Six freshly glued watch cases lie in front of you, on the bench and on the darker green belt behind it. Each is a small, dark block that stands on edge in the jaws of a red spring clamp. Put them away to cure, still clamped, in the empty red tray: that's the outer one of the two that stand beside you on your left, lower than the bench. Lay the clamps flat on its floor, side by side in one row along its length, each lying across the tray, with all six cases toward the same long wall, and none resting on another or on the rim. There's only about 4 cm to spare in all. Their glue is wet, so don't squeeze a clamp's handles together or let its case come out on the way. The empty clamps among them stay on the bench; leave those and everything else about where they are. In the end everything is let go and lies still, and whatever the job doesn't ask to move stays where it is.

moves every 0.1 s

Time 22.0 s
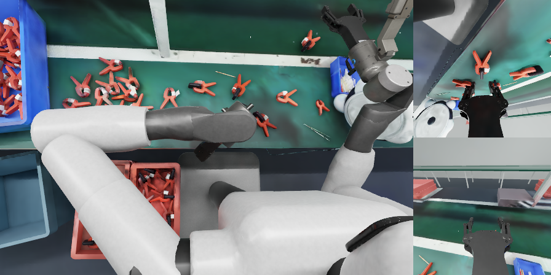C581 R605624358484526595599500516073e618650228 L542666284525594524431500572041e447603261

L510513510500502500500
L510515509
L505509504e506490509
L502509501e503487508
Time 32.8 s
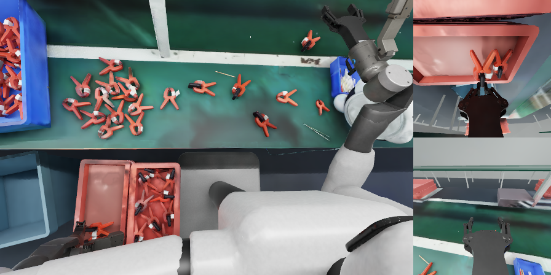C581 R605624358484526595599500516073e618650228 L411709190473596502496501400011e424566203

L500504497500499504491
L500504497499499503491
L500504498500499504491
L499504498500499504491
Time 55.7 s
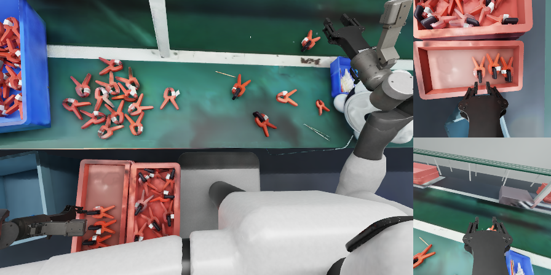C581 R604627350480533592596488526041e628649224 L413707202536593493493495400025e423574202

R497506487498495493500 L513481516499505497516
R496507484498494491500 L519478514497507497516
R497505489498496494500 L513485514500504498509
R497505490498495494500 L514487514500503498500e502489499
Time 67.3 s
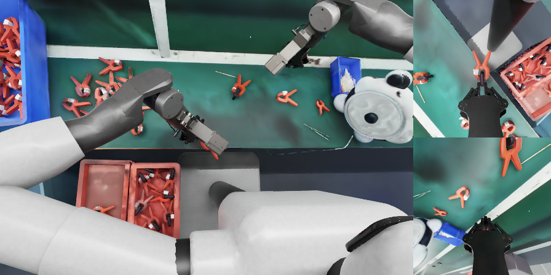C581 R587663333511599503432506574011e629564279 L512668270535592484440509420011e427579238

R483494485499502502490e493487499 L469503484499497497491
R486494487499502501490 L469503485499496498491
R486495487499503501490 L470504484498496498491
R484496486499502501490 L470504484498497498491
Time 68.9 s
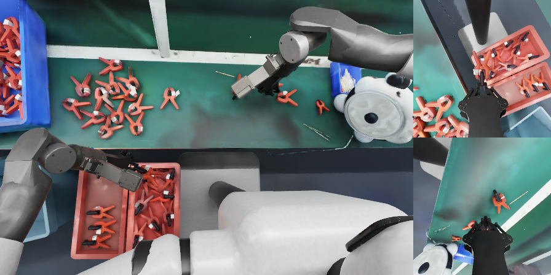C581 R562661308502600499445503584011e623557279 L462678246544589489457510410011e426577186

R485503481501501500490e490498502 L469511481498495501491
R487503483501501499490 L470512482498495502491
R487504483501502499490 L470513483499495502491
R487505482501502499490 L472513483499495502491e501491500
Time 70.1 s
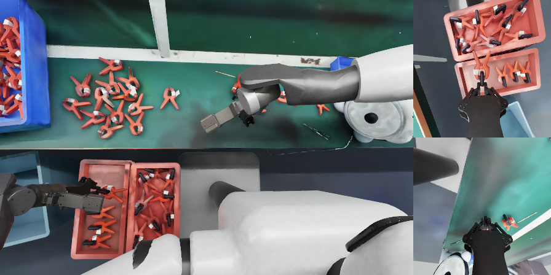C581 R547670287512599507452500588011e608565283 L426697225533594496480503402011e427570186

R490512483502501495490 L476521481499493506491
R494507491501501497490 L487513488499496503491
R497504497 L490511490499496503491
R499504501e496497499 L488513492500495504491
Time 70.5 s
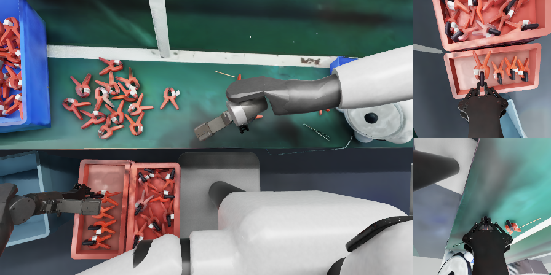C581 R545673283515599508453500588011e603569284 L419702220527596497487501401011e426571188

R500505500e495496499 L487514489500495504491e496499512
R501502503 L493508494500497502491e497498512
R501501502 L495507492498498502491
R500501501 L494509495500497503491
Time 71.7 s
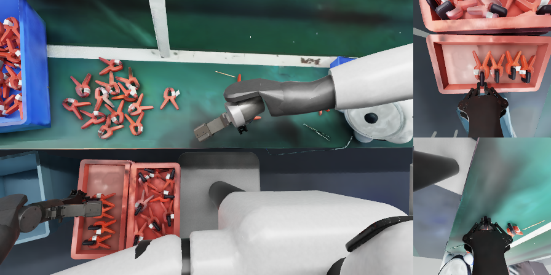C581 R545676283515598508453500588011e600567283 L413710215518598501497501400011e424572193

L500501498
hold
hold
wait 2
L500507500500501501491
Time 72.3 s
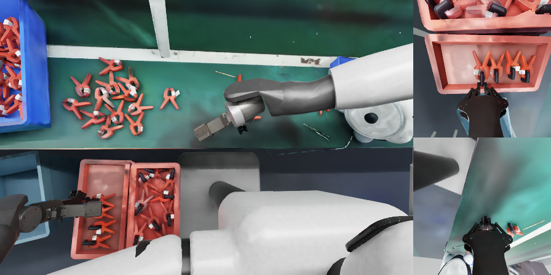C581 R545676283515598508453500588011e600567283 L413711215518598500498501400011e424572194

L500512500
L501513498
L500510497
L500508497
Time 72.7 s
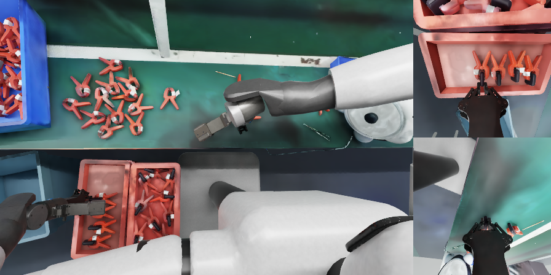C581 R545676283515598508453500588011e600567283 L413716215517599500497501400011e423575198

L499507498
L499506498
Re497494498 L499506498
Re496493498 L500505498e499503511
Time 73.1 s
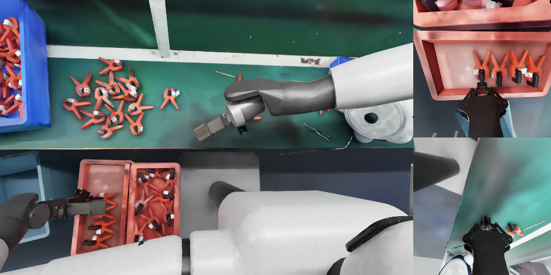C581 R545676283516599507453501588011e599566283 L413718215517599500497501400011e423576201

L500504499e499502510
L500504498
L499502498
hold
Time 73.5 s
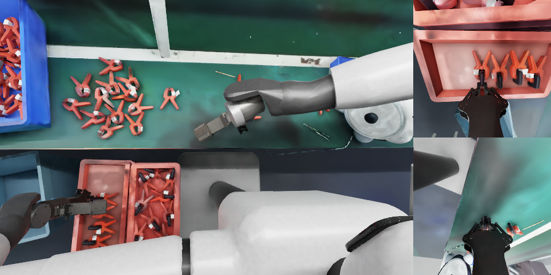C581 R545676283516598508453500588011e599566283 L413719215517599500497501400011e422577203

R500500500500500500516 L499500499500500500517
R500500501500500500516 L499500499500500500517
R500500500500500500513 L500501499499501500513
hold
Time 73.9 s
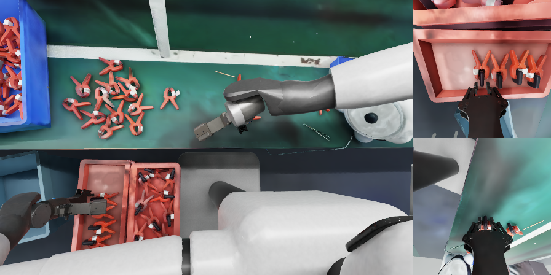C581 R545676284516598508453500588026e599565283 L413719215517599500496500400025e422577203

hold
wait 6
R500487500 L500487501
R500475500 L500475501
R501474503 L504468507499496497500
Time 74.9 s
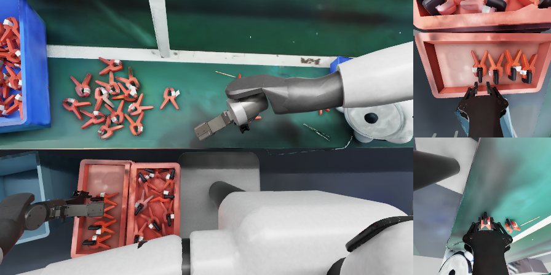C581 R545670284516598508453500588026e600561282 L413713214518598497496498400025e423573199

R504479504 L511467511496494494500
R503488502 L508478511498496496500
R504489502 L509480513498496497515
R507488503 L515475513496494496515
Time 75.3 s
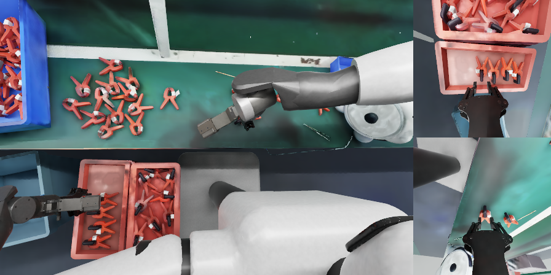C581 R547664285516598508453500588026e602556280 L418702217525597492503491400035e425568194

R508486506 L517471518497494495510e504485496
R505491504 L510483512498496497500e502490501
R507491505 L510484508497497498500
R511489506e508484493 L516478511496495497500
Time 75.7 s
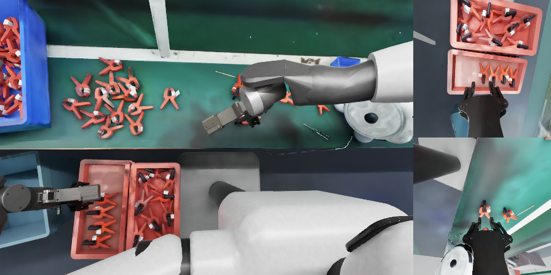C581 R550660287515599508453501588026e606552279 L423694222530595489510486401041e426564192

R513487509e510483492 L519476518497494496500
R514487509500501500500 L520477518497494496500
R514488509 L520478518497494497500
R515488510501502500500 L521479519497494497500e502492501
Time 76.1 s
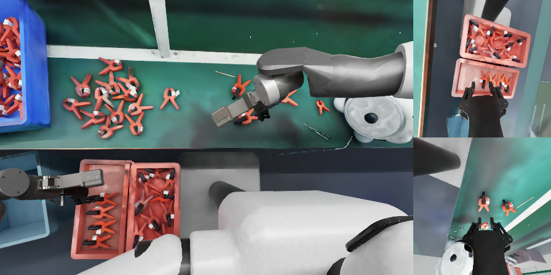C581 R555655290515599508454500589026e610546276 L432684229537592487518480404041e427562190

R515489509 L522480520498494497500e501492503
R515490509 L522481517497494497500
R516490510500502500500 L523482517497493497500
R516491510 L523484519498493497500
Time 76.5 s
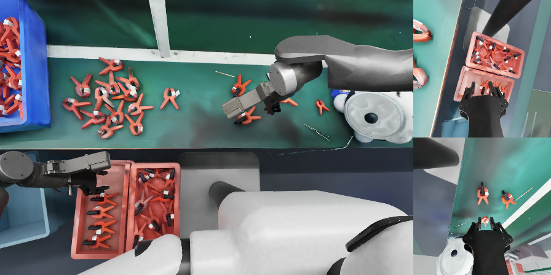C581 R561651294515598508456500590026e616542273 L441677236542590487527474407041e428560191

R516492510501502500500 L524485520498494498500
R517493510501502500500 L525486520498494498500
R517493510501502501500 L527487521498494497500e499498507
R517494510501503501500 L527488521498494498500e498498508
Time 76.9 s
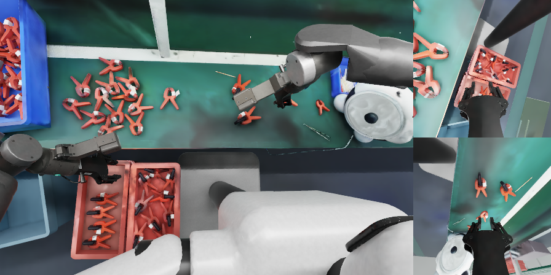C581 R567648298515598509458498591026e620540271 L450672243546588488534471411041e427560192

R517495509 L526491519498494499500
R517495510500502500500 L527491519499494498500
R517495510501503500500 L528492520500494498500
R517495511501504500500 L528493521500493499500
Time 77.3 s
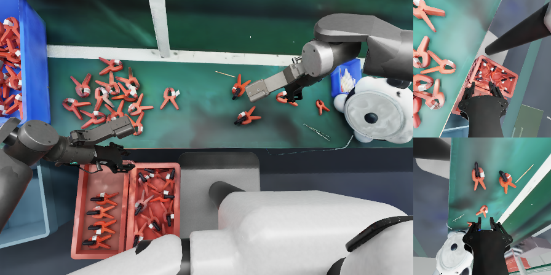C581 R575646302515598509462497593026e626539269 L462668252548587491543467416041e426562194

R517496511501503500500 L528494521500494499500
R518496511501503500500e518506498 L529495521500494499500
R518496511501503500500e520508498 L529496521500494499500
R515497510501504501500 L529496520500494499500
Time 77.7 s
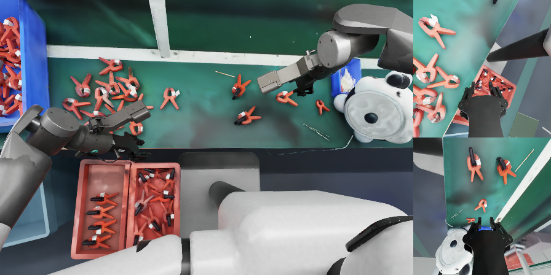C581 R582644307516598510466495594026e632540267 L473666261550587495551466421041e424567197

R516497510501503501500 L529497520500494500500
R518497511501503500500 L529497520501495500500
R518496511501504500500 L530497519501495500500
R517496511502503500500e516508497 L529498519501494500500
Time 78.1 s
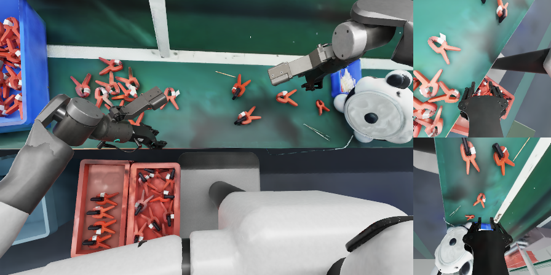C581 R588643310515598511470494595026e636540266 L483666268549587500558467426041e423572202

R518496511502503500500e518510497 L530499519501495500500
R516497509500503501500 L529500518501495501500
R516497511501503501500 L530499518501495501500
R518496511501503500500 L530499518501495501500
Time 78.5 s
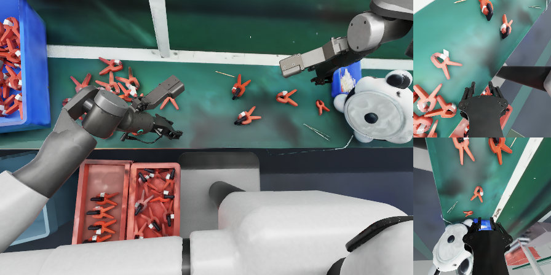C581 R595642314516598513473492596026e642543264 L494666276548588505565469431041e422580210

R518495511501503500500 L530500518502496501500
R518495511501503500500 L530500517502496502500
R518495511501503500500e513507496 L531499517502495502500
R518495511502503500500e513508496 L531499517502496502500
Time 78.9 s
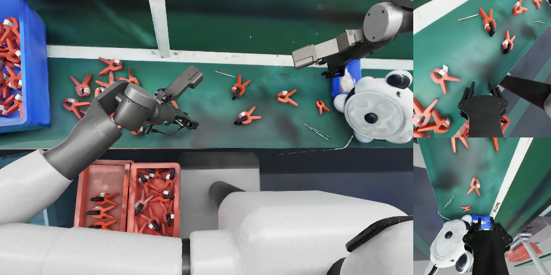C581 R603640319517598514477490597026e646544262 L507667284544589512572473437041e424590222

R516496510 L530499516502496502500e510531527
R517495510501502500500 L530499517502496502500e513532528
R518494510501503499500 L531500515501496502500
R518494510501503500500 L531499515501496503500
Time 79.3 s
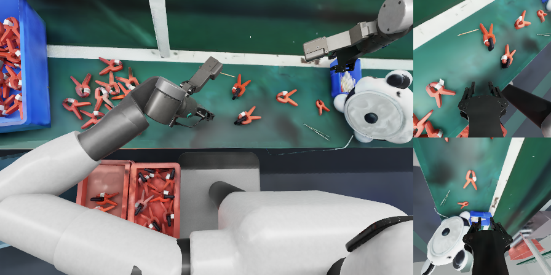C581 R609638323517597515480489597026e649544260 L519667292539591517578478441041e429601234

R518494511e509506496 L531498516502497503500
R519494511501503500500 L531498516502497503500
R515496509 L529498514502497504500
R513496507501502499500 L524497511502497503500
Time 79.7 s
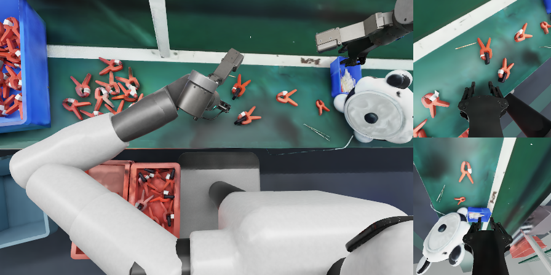C581 R616636327517597516482487598026e651546259 L530666298533592522582484445041e438607247

R512497506 L520497508501498502500e516497524
R508498504 L511499504e508492516
R507498503 L508499505501500503500
R507498503 L508500505500499503500
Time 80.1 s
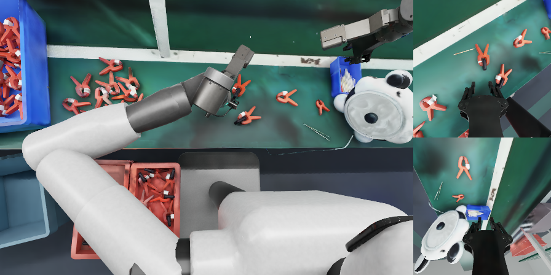C581 R619635329518597516483487598026e652546258 L535665301529593523584487447041e442606254

R507498504501501500500e505505499 L510499504500499502500
R506499503e505506499 L507500503
R503500502 L506500502501499501500e505491510
R503500502 L505500502e504488510
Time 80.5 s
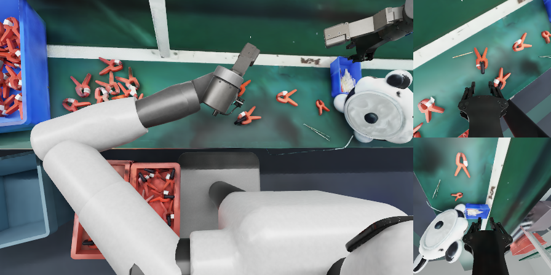C581 R620634330518597517484486598026e653547258 L538665302527593525585489449041e446606258

R504500502500501500500 L504499502500500502500
R504500501 L504500502
R504500501 L505500502500499501500
R503500501 L503500501
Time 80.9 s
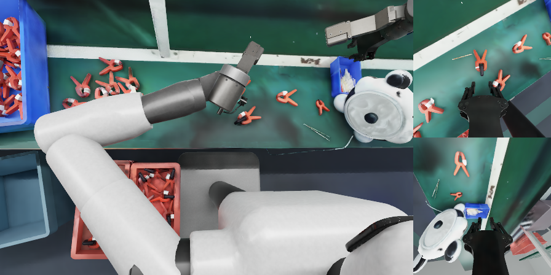C581 R621634330518597517484486598026e653547258 L540665303526593525586490449041e448604260

R503500501 Le501491505
R502500500 Le499491503
hold
hold
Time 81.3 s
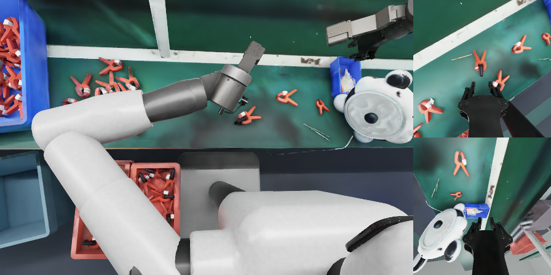C581 R621634330518597517484486598026e653547258 L541665303526593525586490449041e448602261

hold
L502510501
L504517503
L504518501
L503514501
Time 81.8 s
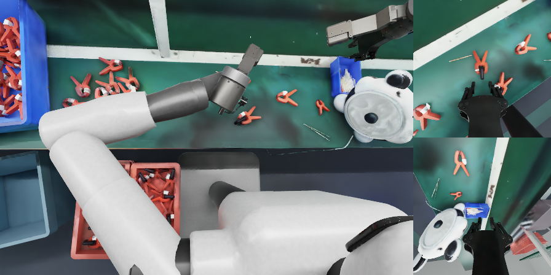C581 R622634330519597517484486598026e653547258 L542670305525593525586490450041e449604262

L503512501
L503511501
L503509500
L503507500e503497504
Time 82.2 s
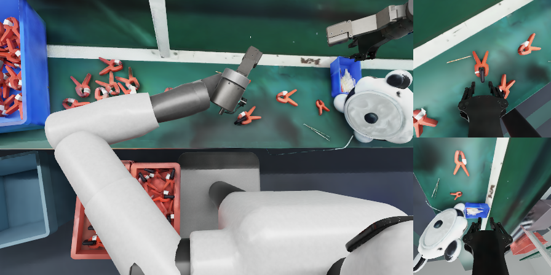C581 R622634330519597517484486598026e653547258 L543674305526593525586490450041e450606262

L502506500e503497504
L501505502
L502505502
L502505501
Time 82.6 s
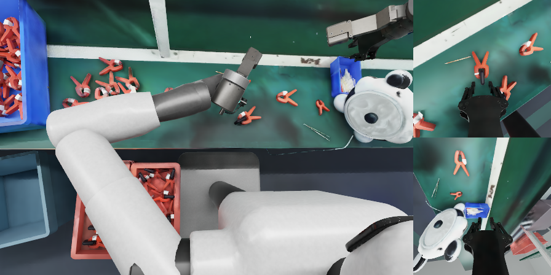C581 R622634330519597517484486598026e653547258 L543676306525593525586490450041e451606263

L501503500500500501460
L501502499500500501460
L501501499500500500473
L501500500500500500490
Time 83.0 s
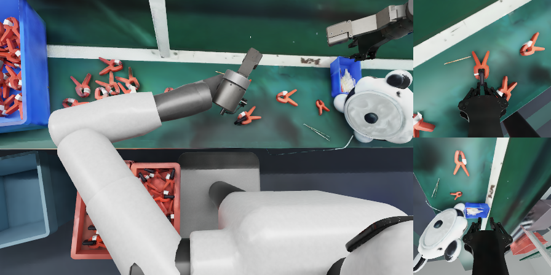C581 R622634330519597517484486598026e653547258 L543676306525594525586491450011e452606263

L501500499500500500491
L500500499500500500491
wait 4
L500493500
L500485500
L489483497501506497491
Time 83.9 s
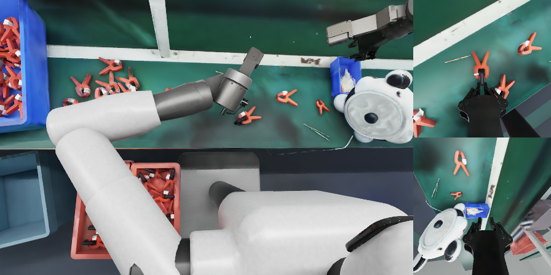C581 R622634330519597517484486598026e653547258 L543673304526594524585490448011e450604262

L479485493502511494491
L469491490502510494491
L469495486502509494491
L468498485502508495491
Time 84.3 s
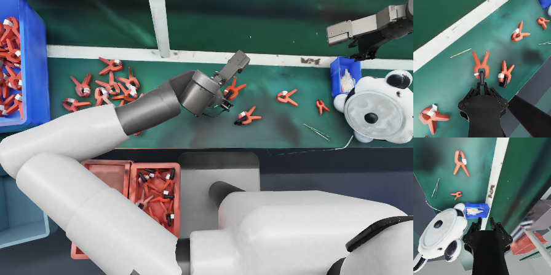C581 R622634330519597517484486598026e653547258 L532670300538590522574485435011e436600249

L469499484501507496491
L469499483501507497491
L469498483502507497491
L470499482502507496491
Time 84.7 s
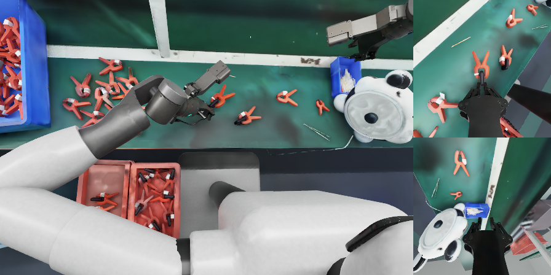C581 R622634330519597517484486598026e653547258 L521669294545587520566483427011e428594235

L470500482501507496491
L469500481501506497491
L470499482502505498491
L471500480501506498491
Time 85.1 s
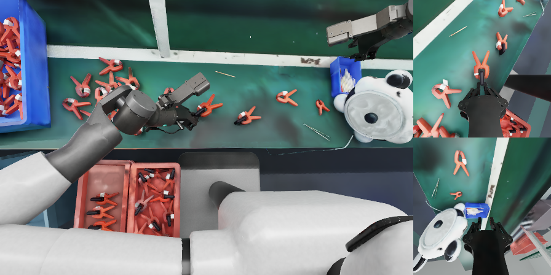C581 R622634330519597517484486598026e653547258 L509668286551584517557482420011e423586220

L471500480501506498491
L470501481502505498491
L470501481502505499491
L470502480501505499491
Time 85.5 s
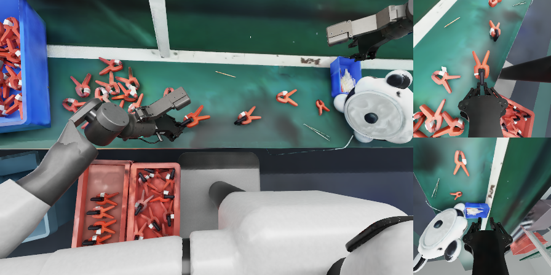C581 R622634330519597517484486598026e653547258 L498668278556582514548482414011e422579207

L470501481501505499491
L470503480501504500491
L471503480502504500491
L471503479501505500491e505479486
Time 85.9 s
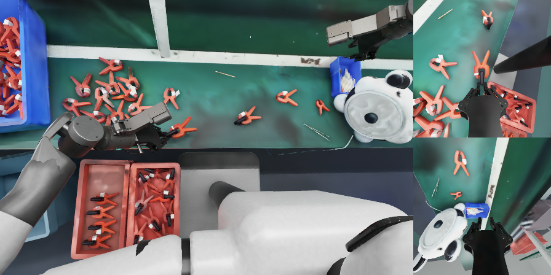C581 R622634330519597517484486598026e653547258 L486668268559580512540484410011e424572197

L470504480501504501491e505479490
L469506480501504502491
L470506479501505501491
L470507480501505502491
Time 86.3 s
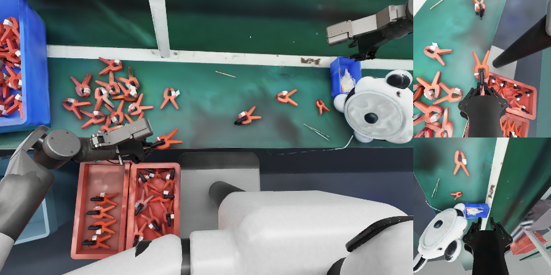C581 R622634330519597517484486598026e653547258 L476669261559580510533487407011e425566193

L470507480501504502491
L471508481501504502491
L470509481501504503491
L470510481501504503491
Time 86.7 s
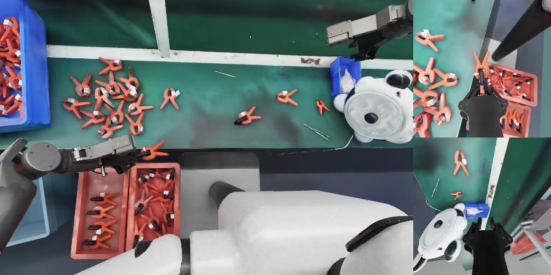C581 R622634330519597517484486598026e653547258 L463673253557582507526490404011e427563191

L470511481501504503491
L471512482500504503491e501493505
L471512482500503503491e500494507
L470513483501504504491
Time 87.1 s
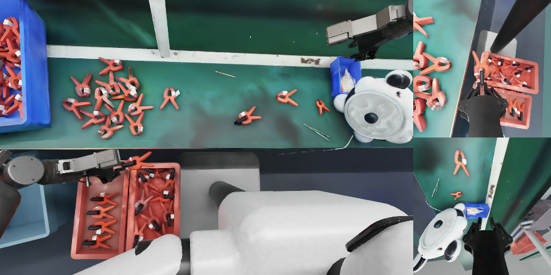C581 R622634330519597517484486598026e653547258 L451677245554584505521493402011e427561192

L471514484501504504491
L472516485501504504491
L472517485501504504491
L472517486500504504491
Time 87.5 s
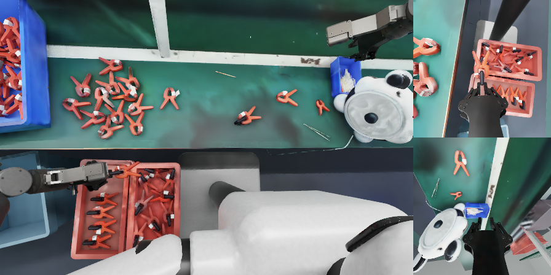C581 R622634330519597517484486598026e653547258 L441683240550586504515496401011e427562193

L472517487500504504491
L473518488501504504491
L473519487501504504491
L473520488500504504491e495508514
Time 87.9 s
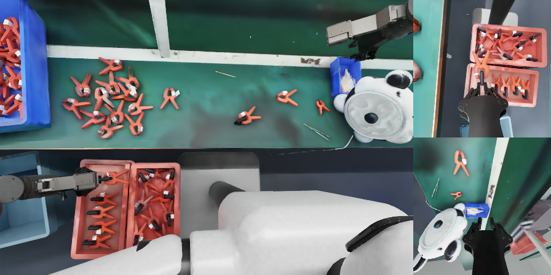C581 R622634330519597517484486598026e653547258 L429691234545589502509498400011e425566197

L473521489500503504491e495510515
L474522489500504505491
L475523489500504505491
L486513494500502502491
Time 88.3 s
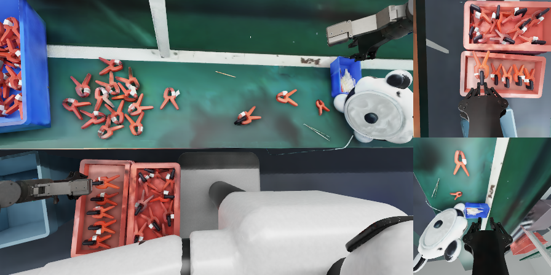C581 R622634330519597517484486598026e653547258 L420699231540592501504500400010e423570202

L488512494500502502491
L486515495500503503491
L486516494500503502491
L492509497
